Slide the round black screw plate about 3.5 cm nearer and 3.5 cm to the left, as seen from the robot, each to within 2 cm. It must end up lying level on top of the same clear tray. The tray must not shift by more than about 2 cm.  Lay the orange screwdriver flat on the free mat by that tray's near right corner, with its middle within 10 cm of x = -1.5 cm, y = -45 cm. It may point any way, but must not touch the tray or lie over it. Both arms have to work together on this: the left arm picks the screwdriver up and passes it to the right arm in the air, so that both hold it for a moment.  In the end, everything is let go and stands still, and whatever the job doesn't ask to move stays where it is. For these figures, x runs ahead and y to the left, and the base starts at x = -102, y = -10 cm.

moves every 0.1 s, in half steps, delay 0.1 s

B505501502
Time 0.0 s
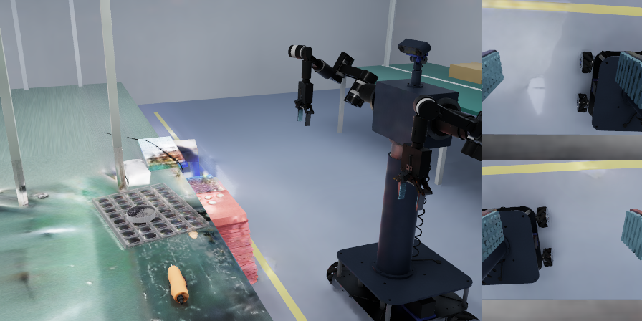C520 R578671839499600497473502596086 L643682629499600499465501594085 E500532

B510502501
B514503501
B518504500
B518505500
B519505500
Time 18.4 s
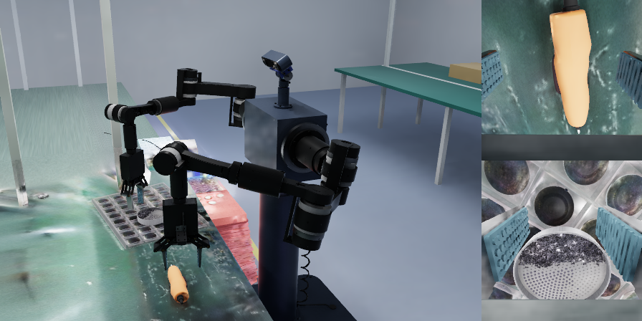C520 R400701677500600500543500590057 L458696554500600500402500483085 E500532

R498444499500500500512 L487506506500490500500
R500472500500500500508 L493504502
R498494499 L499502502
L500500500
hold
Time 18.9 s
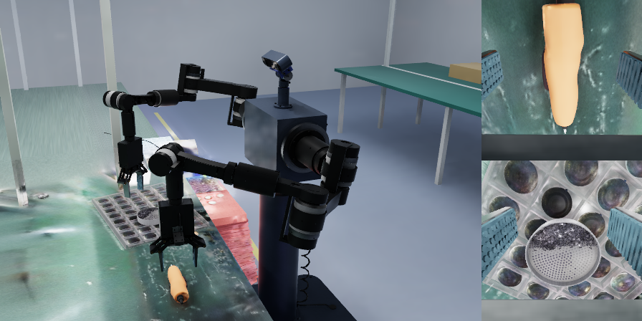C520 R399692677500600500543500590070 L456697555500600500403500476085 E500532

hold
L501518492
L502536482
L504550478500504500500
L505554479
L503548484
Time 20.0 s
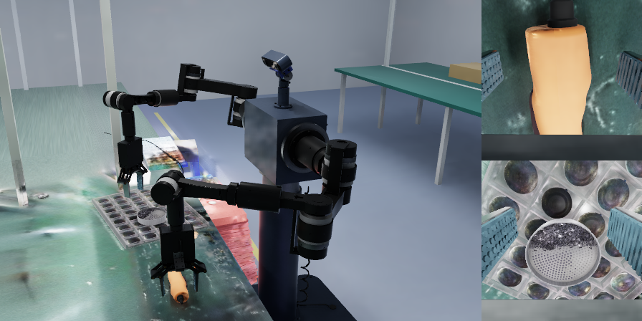C520 R399692678500600500544500590070 L456715550500600500403500477076 E500532

L500502500500500500460
L500500500500500500460
L500500500500500500460
L500500500500500500460
L500500500500500500460
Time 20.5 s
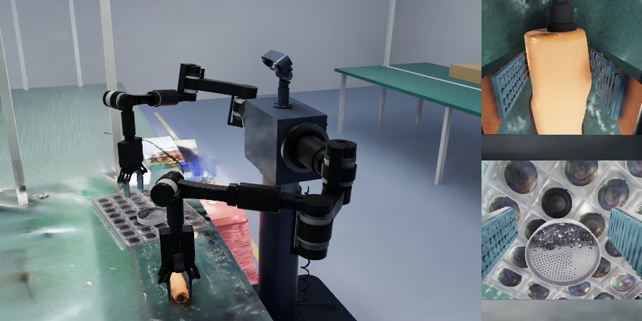C520 R399692678500600500544500590070 L456715549500600500403500478048 E500532

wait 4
R511500498498506499500 L500478500
R523498495498512499500 L500454500
R539496491495520496505 L499428510
R551496488494528494505 L500412519
R559494489492534493507 L500422553501498503490
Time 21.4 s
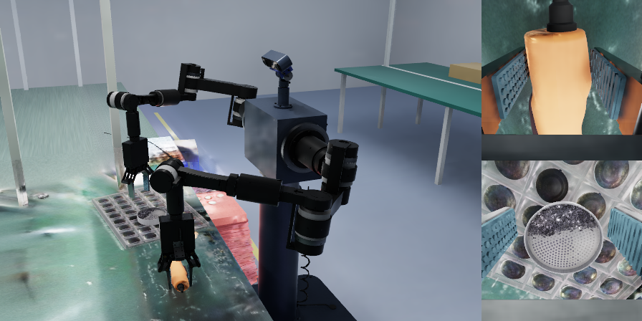C520 R406691676502600497555501584071 L457703551501600501403501478048 E500532

R568494488492538493506 L502438584501496503490
R569494486492538493507 L503464605500496500490
R569494486490538492505 L503484616500496500490
R569494484490538492507 L504490620500496500490
R566494481492538493506 L504490618500496500490
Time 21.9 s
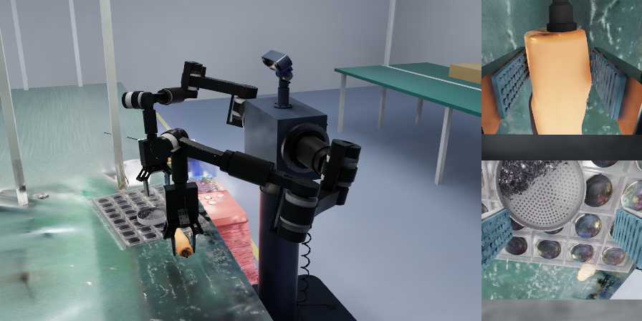C520 R424690672506599487582502557077 L457692575500600501404501471048 E500532

R555494477492536493507 L505492618500496500490
R548496473492534493505 L504492620
R542496464495518496500 L502492620500496500490
R538498458 L499492616500496500490
R532500452 L494496602
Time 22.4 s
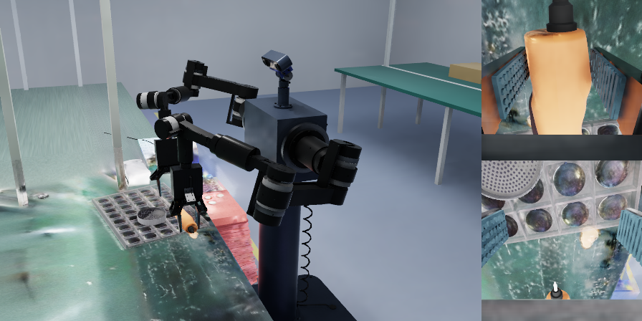C520 R439689663507598479594500533082 L458689610500600501406501466048 E500532

R528500446 L487498591498500499490
R520500454 L485498571
R515500465 L487500555
R507500481 L493500527
R501500496 L499500508
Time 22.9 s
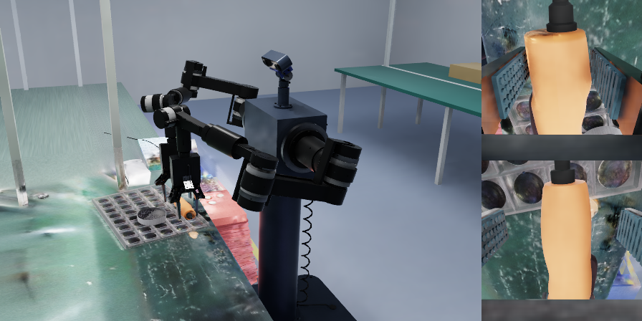C520 R444689653507598479594500533082 L455689627501600501406501467048 E500532

hold
hold
hold
R500500500500500500460
R500500500500500500460
R500500500500500500460
